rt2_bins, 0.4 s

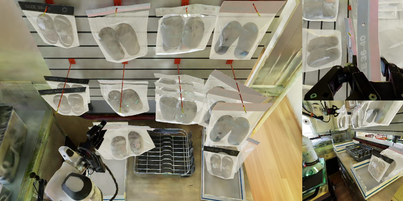R 480 221 630, 90 -44 0, 0 0 -100, 40. Camera -16 2 1504, 59 2 -80, 3 -100 0

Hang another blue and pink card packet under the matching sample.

0 143 131 147 128 128 128 255
